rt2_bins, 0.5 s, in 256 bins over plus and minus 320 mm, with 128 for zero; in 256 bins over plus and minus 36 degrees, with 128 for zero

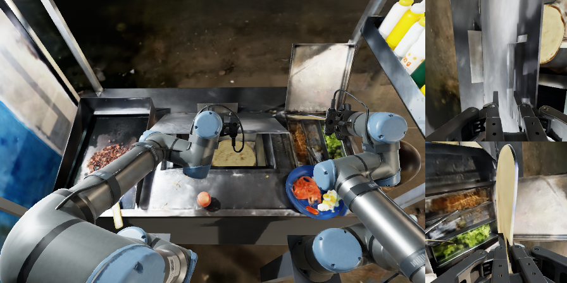R 437 -397 490, 67 -5 -75, 74 -6 67, 4. L 450 68 448, 60 0 -80, -80 -1 -60, 20. Camera -114 38 1181, 55 3 -83, 2 -100 -2

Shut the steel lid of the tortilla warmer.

0 128 128 128 128 128 128 255 121 128 119 132 114 131 196
